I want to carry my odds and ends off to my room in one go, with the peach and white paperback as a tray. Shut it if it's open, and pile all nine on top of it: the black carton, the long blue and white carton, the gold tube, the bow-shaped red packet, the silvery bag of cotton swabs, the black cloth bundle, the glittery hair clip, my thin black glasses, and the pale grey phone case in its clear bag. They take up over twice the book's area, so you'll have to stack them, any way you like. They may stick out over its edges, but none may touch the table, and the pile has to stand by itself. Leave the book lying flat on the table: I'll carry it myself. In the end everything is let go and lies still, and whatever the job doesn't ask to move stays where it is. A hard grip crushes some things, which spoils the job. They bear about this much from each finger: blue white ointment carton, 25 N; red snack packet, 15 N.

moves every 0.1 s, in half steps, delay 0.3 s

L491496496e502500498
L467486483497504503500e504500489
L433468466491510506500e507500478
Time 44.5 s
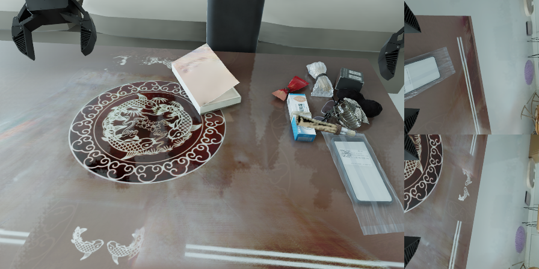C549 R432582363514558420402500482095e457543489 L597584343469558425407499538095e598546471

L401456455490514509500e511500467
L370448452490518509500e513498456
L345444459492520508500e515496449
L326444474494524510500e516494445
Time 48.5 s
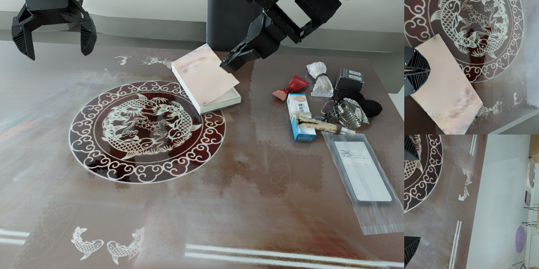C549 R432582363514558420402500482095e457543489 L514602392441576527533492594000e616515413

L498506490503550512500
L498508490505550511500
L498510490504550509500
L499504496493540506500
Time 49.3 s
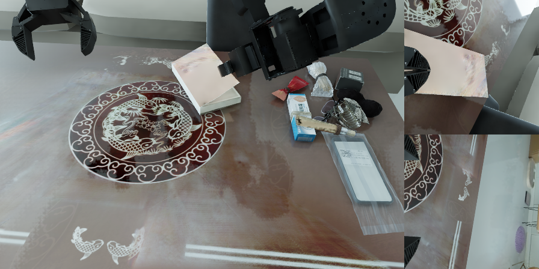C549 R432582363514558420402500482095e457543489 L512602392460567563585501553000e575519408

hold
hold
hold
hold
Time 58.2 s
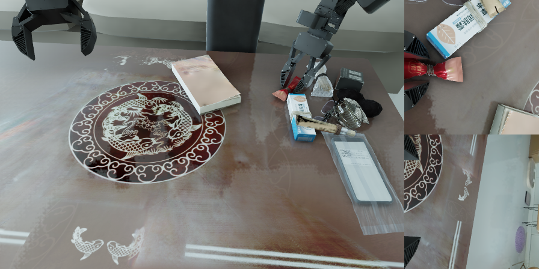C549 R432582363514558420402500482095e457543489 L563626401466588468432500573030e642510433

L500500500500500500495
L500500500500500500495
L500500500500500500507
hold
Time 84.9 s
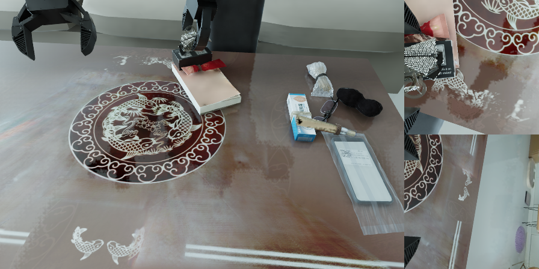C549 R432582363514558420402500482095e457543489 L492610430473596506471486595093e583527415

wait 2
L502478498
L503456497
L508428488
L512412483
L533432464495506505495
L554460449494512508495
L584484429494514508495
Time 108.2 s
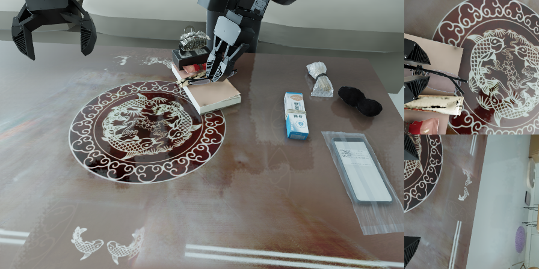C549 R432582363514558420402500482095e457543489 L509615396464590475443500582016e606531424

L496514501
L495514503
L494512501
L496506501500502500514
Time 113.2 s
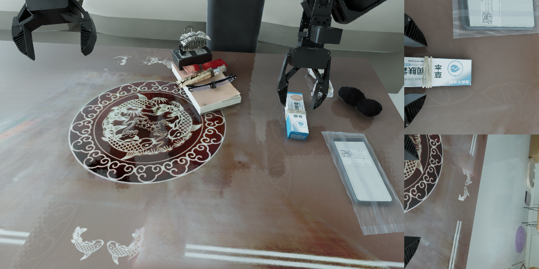C549 R432582363514558420402500482095e457543489 L562622375494588454401500514066e630529444

L497502497500500500495
L495498497500500500495
L497498497500500500493
L498498498500500500493
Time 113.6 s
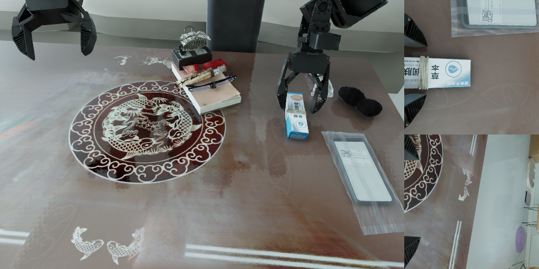C549 R432582363514558420402500482095e457543489 L562624374494588454401500514065e628529443

L498498500500500500493
L498500500500500500493
L498500500500500500493
L498500500500500500493
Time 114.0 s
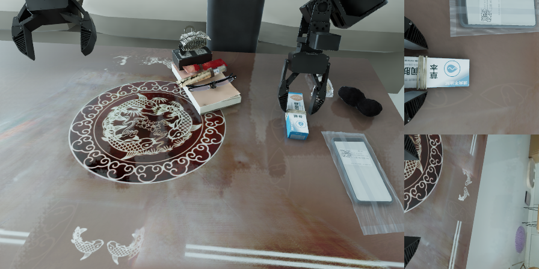C549 R432582363514558420402500482095e457543489 L561624374494588454401501514057e628529443

L500500500500500500493
L500500500500500500493
L500500500500500500493
L500500500500500500493
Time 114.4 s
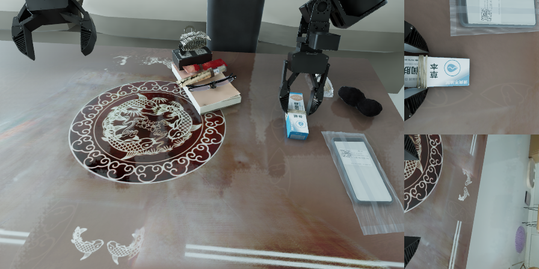C549 R432582363514558420402500482095e457543489 L561624374494588454401500514048e628529443

L500500500500500500493
L500500500500500500493
L500500500500500500495
L500500500500500500495
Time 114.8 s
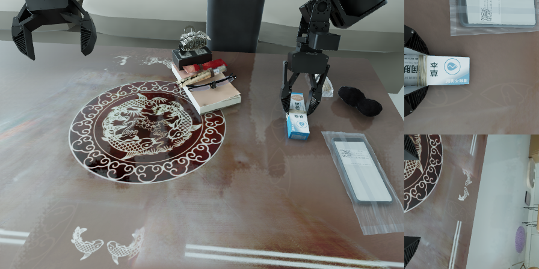C549 R432582363514558420402500482095e457543489 L561624374494588454401500514042e628529443

L500500500500500500506
hold
hold
hold
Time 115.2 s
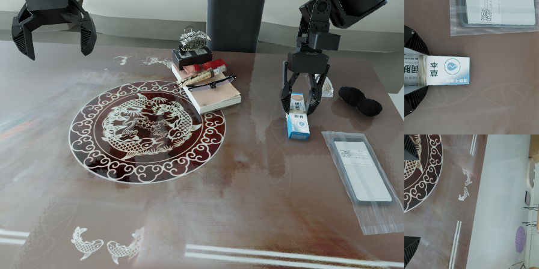C549 R432582363514558420402500482095e457543489 L561624374494588454401500514042e629529443

L496478501
L494456501
L481430498498504502500
L471414500
L450436505498524500500
L437464510498546500500
L427486514498552500500
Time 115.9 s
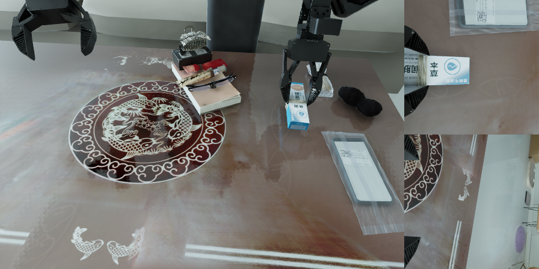C549 R432582363514558420402500482095e457543489 L558612375493589455401500515042e630527441

L417492515498554500500
L408496519500554500500
L411496516498554498500
L411498516498554500500
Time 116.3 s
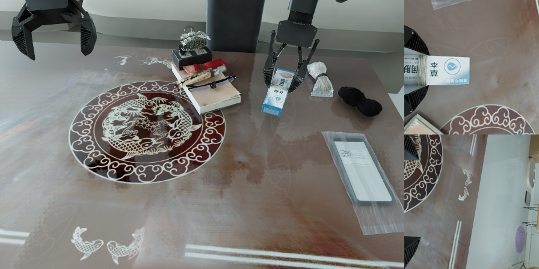C549 R432582363514558420402500482095e457543489 L542608379477589460413499549042e628525434

L412498518500554500500
L424498515498548498500
L433498511498542498500
L455500510500530498500
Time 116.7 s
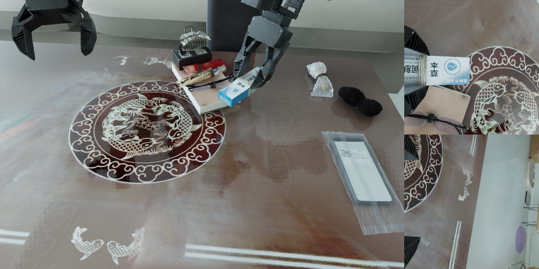C549 R432582363514558420402500482095e457543489 L523608384462589473440499580042e619525424

L468498503498520500500
L488500501498510500500
L496500499
hold
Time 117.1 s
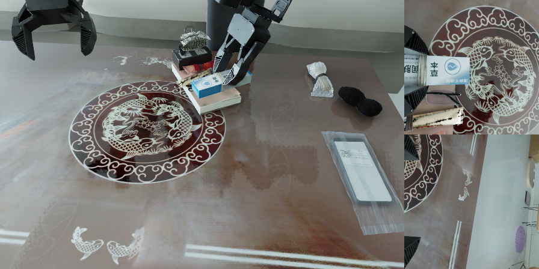C549 R432582363514558420402500482095e457543489 L512608387457588481460500592042e612523417

hold
L500512498
L500524498
L502528502
L501524504
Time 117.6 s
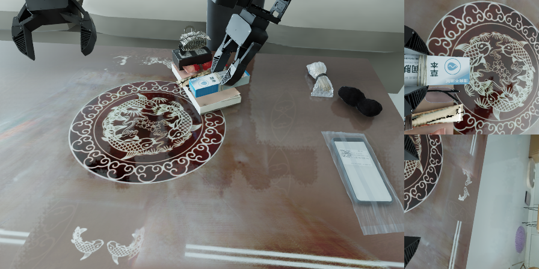C549 R432582363514558420402500482095e457543489 L512608386457588481461500592042e611523417

L501514504
L499512504
L500514502
L501516504
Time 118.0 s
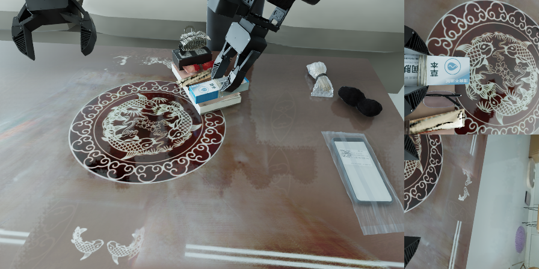C549 R432582363514558420402500482095e457543489 L512612386457588481461501592042e610524417

L501518504
L499514504
L499508504502500500514
L498502502502500500508
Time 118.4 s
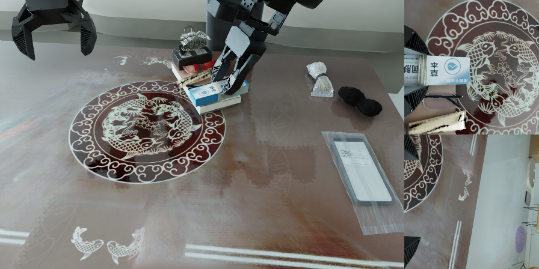C549 R432582363514558420402500482095e457543489 L512615386457588481461501592042e609524417

L500502502500500500505
hold
hold
hold
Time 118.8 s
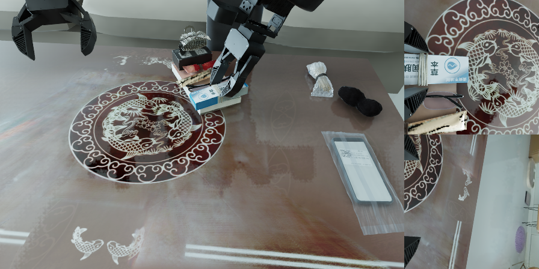C549 R432582363514558420402500482095e457543489 L512616386457588481461500592050e609524417

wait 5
L500482500
L502462500
L512460489500494500540
L520468479500490500540
L547484465500478500537
L570494455500466500519
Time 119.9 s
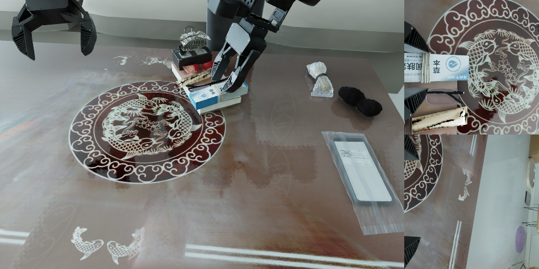C549 R432582363514558420402500482095e457543489 L513611386457588481459500591057e612523418

L592502446500456500507
L599500440500452502500
L605502437500450500500
L606502435500450500500
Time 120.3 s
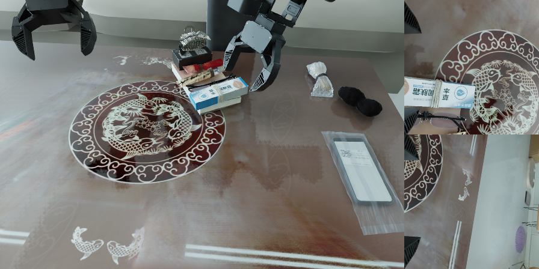C549 R432582363514558420402500482095e457543489 L526609377463588472440500580095e619522421

L605508437502452500500
L609512436502450500500
L605518437500454500500
L607526439500458500500
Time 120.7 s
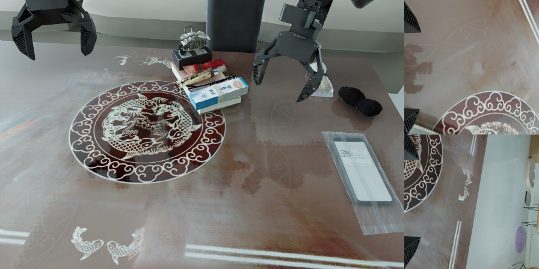C549 R432582363514558420402500482095e457543489 L548609364475588460416500554095e627521428

L606532441500460500500
L606536441500462498500
L589534449502468500500
L572530457502472502500
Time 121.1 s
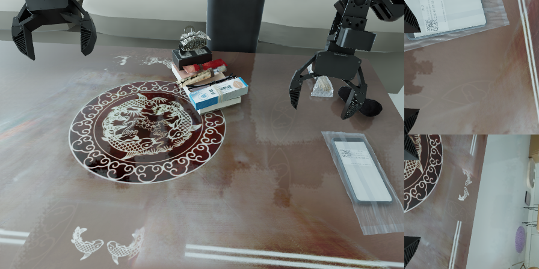C549 R432582363514558420402500482095e457543489 L569614351488588454403500525095e630521430

L550520466500480500500
L533512474500486500500
L511504487500492502500
L503498493
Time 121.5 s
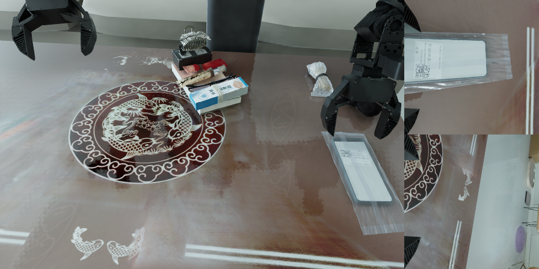C549 R432582363514558420402500482095e457543489 L586620342499588453400501505095e629522430

L497498497
L497498497
L497498497
L497498497
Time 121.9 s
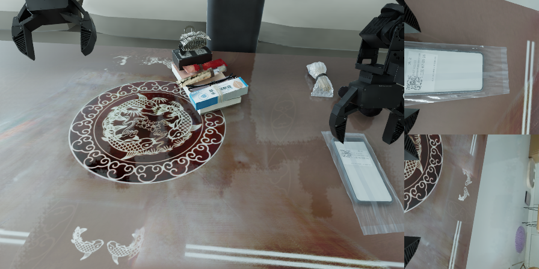C549 R432582363514558420402500482095e457543489 L587621341499589453400500502095e627523429

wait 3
L499510486
L498520474
L500522473
L502514483
L504514489
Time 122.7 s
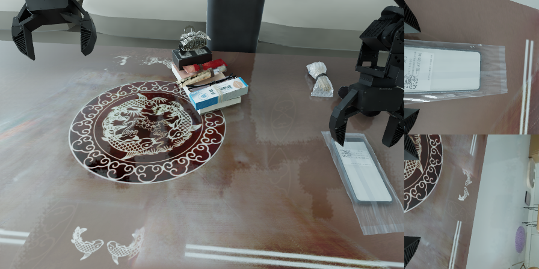C549 R432582363514558420402500482095e457543489 L587623338499588453400499501095e625523428

L502516491
L501516494
L502514491
L502512491
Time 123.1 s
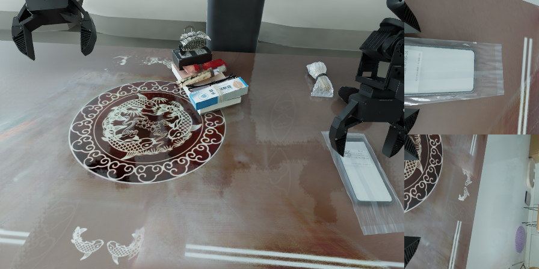C549 R432582363514558420402500482095e457543489 L587626335499589454400500501095e621524425

L503512493
L501512494
L501508496500502498494
L502502498500502498494
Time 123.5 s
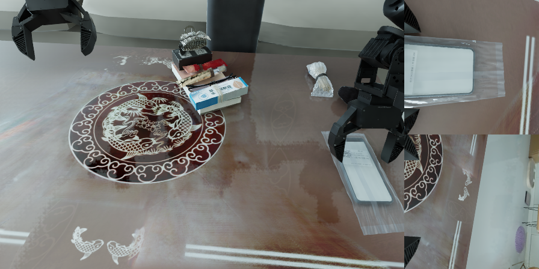C549 R432582363514558420402500482095e457543489 L587628333499589454400500501095e618525424

L502500500500500500487
L500502502500500500487
L500502502500500500487
L502502502500500500487
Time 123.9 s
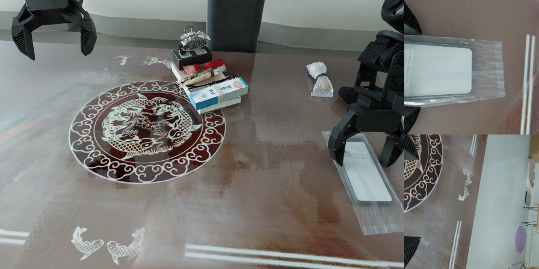C549 R432582363514558420402500482095e457543489 L587629333499589453400500502089e617525423

L502502502500500500487
L502502502500500500487
L500502502500500498494
L500502502500500498494
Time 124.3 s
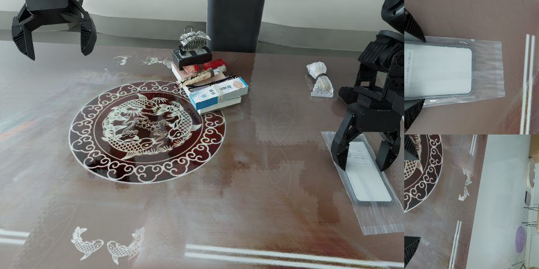C549 R432582363514558420402500482095e457543489 L587629332499588453400500502076e617525423

L500502502500500500494
L500502502500502500504
hold
hold
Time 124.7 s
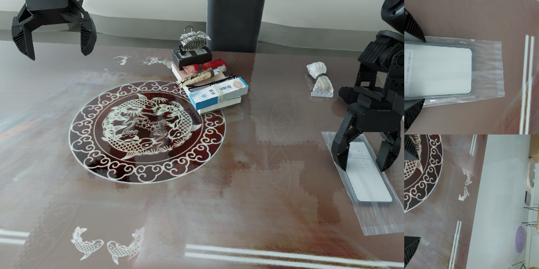C549 R432582363514558420402500482095e457543489 L587629332499588453400500502075e617525423

hold
L499482504
L495462505
L488426503
L480400504
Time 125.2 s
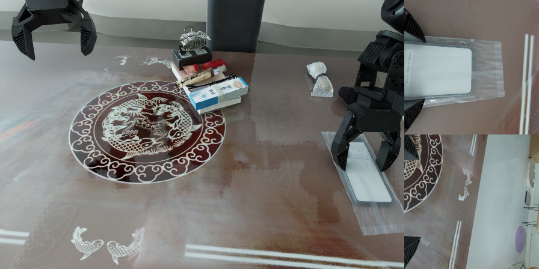C549 R432582363514558420402500482095e457543489 L587628334499589454400501503075e619524424

L461412519497496503500
L440432534497492503500
L415468560500490502500
L406486566498488502500
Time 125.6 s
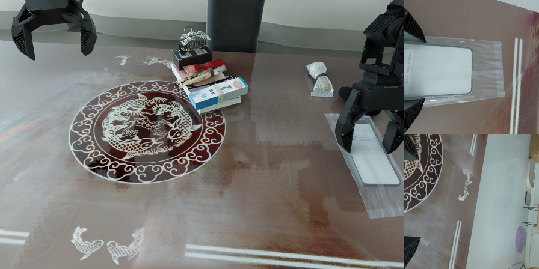C549 R432582363514558420402500482095e457543489 L584613336501588453400501500075e625522427

L393496578499490504500
L393498580501490504500
L395498579501488504500
L395498579499488504500
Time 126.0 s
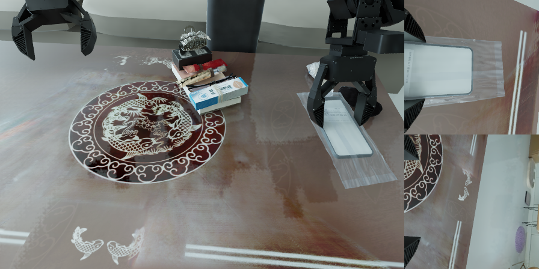C549 R432582363514558420402500482095e457543489 L567609350505588453400502492075e623528432

L397498579500488502500
L397500579500488502500
L396498577498488502500
L397500581500488502500
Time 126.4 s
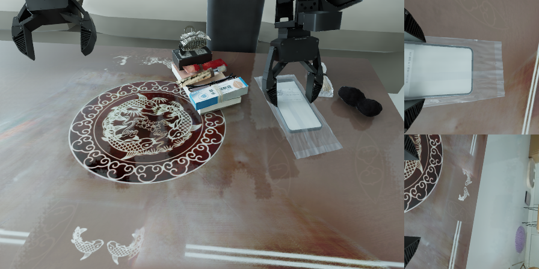C549 R432582363514558420402500482095e457543489 L547609367510588454402502482075e612536439

L399500580503486503500
L403500578500486502500e409524550
L415502569500490502500e416516546
L426504564502490502500
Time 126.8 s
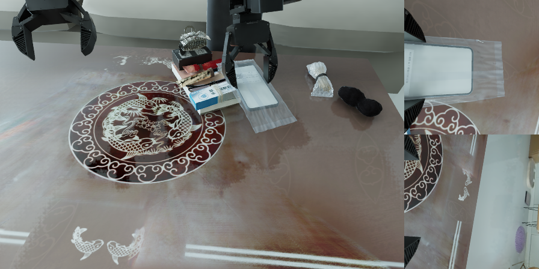C549 R432582363514558420402500482095e457543489 L526608383513588455404501473075e595543447

L452502540500492500500
L462502531502494502500
L488500511
L495500503
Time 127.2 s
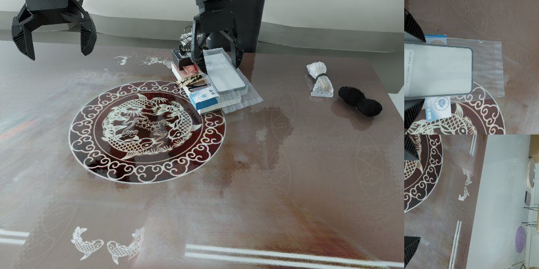C549 R432582363514558420402500482095e457543489 L510608395515588455405500467075e581546455

L503500495
L503498493
L501498494
L501498496
